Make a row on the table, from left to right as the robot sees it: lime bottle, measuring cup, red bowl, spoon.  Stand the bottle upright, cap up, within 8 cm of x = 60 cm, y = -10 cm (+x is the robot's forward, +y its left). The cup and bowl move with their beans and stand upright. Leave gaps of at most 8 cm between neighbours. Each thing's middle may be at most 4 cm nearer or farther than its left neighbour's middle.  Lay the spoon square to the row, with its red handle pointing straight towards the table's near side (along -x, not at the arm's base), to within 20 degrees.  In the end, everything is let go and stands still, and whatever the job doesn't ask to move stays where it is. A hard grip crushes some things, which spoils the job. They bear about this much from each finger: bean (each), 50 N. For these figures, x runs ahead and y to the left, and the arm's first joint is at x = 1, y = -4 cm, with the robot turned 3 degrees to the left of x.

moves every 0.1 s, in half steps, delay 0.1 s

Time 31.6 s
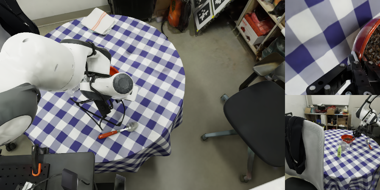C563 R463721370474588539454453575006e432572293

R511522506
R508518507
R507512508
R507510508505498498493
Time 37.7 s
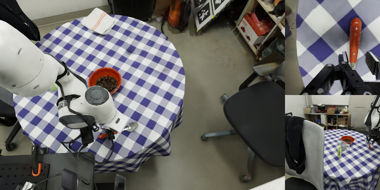C563 R466726320498600498469502595038e418562300

R511538508
R510524510506498497500
R509514509506498497500
R507510508
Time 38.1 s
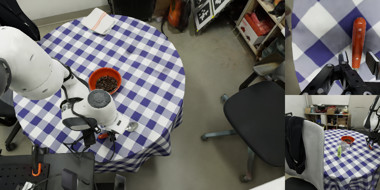C563 R466731320498600498469502595038e420567301

R508508507
R506508506
R506508506
R503508504
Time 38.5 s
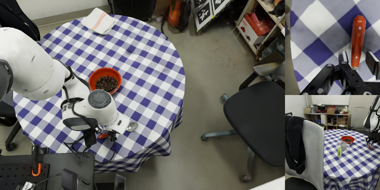C563 R467731321499600499468501595038e421567300

R502508501
R502504501
hold
hold
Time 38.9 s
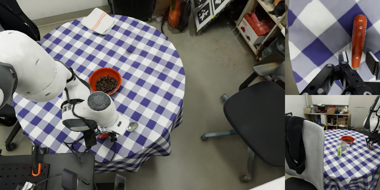C563 R467732321500600500468500595038e423568300

hold
hold
R498498499497500501462
R498498499497500501462
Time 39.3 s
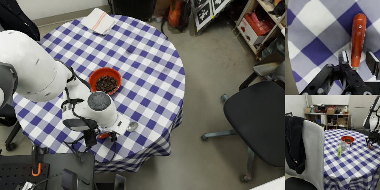C563 R467732321500600500469500595037e423568300

R498498499497500501464
R498498499497500501475
R498498499497500501483
R498498499499502502483
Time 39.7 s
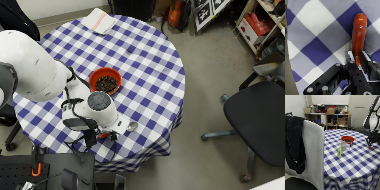C563 R467732321500600500468500595017e422568300

R498482499499502502483
R498464499
R498440499
R496420500
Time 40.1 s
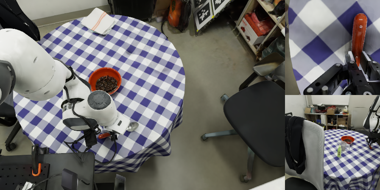C563 R468731321500600499468501595017e421567300

R490428497
R485446494
R482466490
R484480487
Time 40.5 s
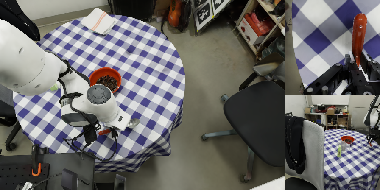C563 R469723323501600500469500595017e418562300

R487486486
R489486487
R491486491
R493488496
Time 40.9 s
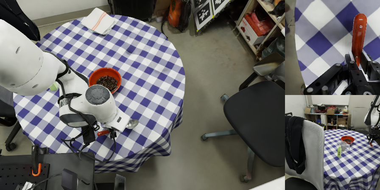C563 R468723322500600500469500595017e417561299

R496490498
R500496500
hold
hold
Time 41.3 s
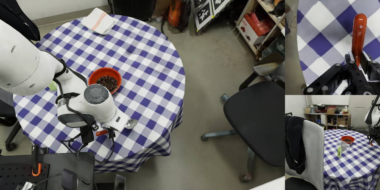C563 R467721321500600500469500595017e417559298

R503504499
R502504501
R502504501
R502504501
R502504501
R502504501
R502504501
R517504539500482500490
R533502577500466500490
R555502625501438498490
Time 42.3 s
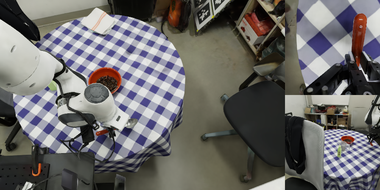C563 R467720323499600500465500594017e417559298

R569504658501416498490
R569510665501404498490
R571518659499404497490
R567526648499406497490
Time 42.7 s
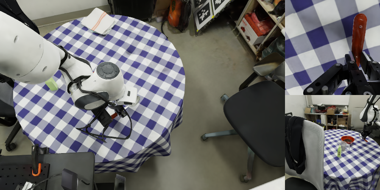C563 R475718343499600500433499574017e417563301

R565532645499406497490
R558538641501410498490
R554542639502414501490
R545546618504430502490
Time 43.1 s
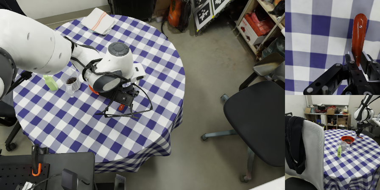C563 R483718362501600498407501537017e419573305

R540546599505442503490
R531548576505456503490
R522546564505464503490
R514546553505472503490
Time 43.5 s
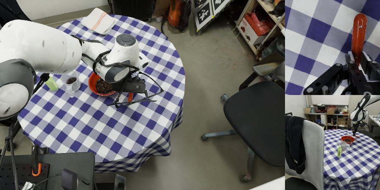C563 R488722373501600497401501510017e423585307

R507544545505478503490
R502542533505486503490
R498540524505494503490
R496534520505496503490
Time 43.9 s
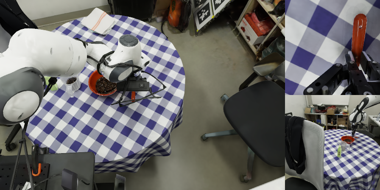C563 R490727375501600497400501502017e424591307

R495530522505496503490
R494522524507496504490
R494520524507496504490
R494516524507496504490
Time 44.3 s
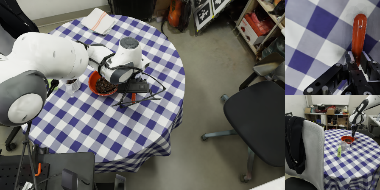C563 R490730375501600497400501502017e424594307

R494514524505496503490
R494512524505496503514
R492510523505496503514
R492510519505496503514
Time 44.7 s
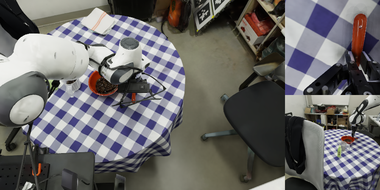C563 R490730376501600498400501502020e425595307

R496508511504496502507
R499506506
hold
hold
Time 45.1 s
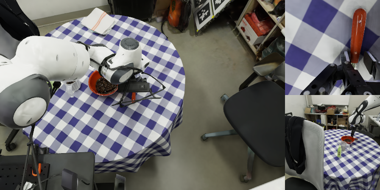C563 R489732378500600499400500500031e425597307

hold
hold
hold
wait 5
R498450499
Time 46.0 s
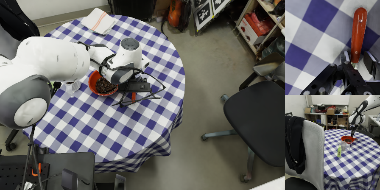C563 R490732378500600500400500500031e425597307

R498402499
R497340496
R492296489
R484312480
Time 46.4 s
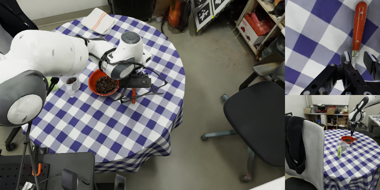C563 R492721381501600502400501500031e425590306

R479346472495500502500
R476410464493500501540
R479460463493500501540
R484490466494500499540
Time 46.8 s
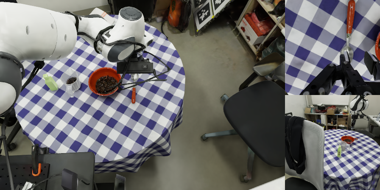C563 R491698382499600503400499500038e422574303

R490500472494500499540
R494498478495500497534
R496494482496500495525
R497492485496500495515
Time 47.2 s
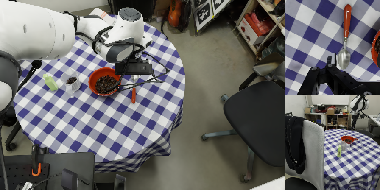C563 R490699380498600502400498501077e422572303

R498492487496500495505
R500492491
R501494494
R504498497
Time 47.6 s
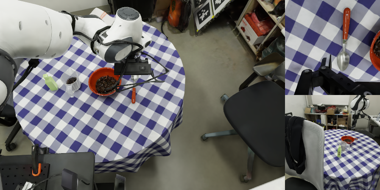C563 R489698378499600500400499500088e421571303

R504502500
R504504500
R504504502
R503504504
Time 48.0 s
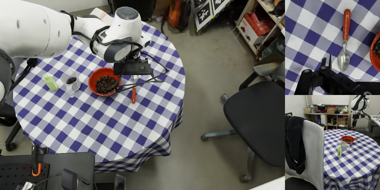C563 R489697378500600500400500500088e420570303

R503502504
R501502503
R501502503
R500502504
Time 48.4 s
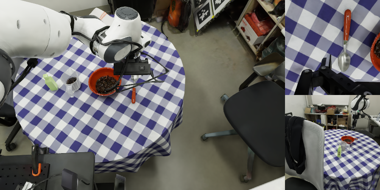C563 R489697378500600499400500501088e420570303

R500502504
R501502503
R501502503
R501502503
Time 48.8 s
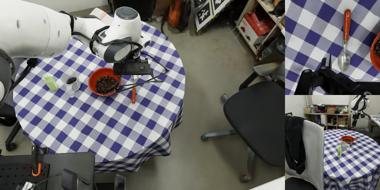C563 R489697378500600499400500501088e420570303

R501502503
R501502503
R501502503
R501502503
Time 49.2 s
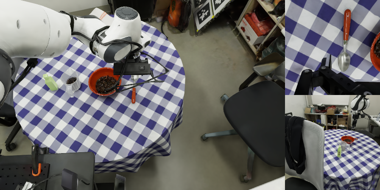C563 R489697378500600499400500501088e420570303

R501502503
R501502503
R501502503
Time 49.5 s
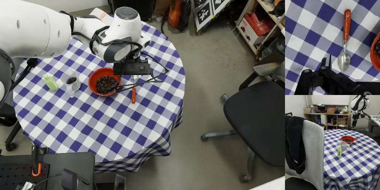C563 R489697378500600499400500501088e420570303

done
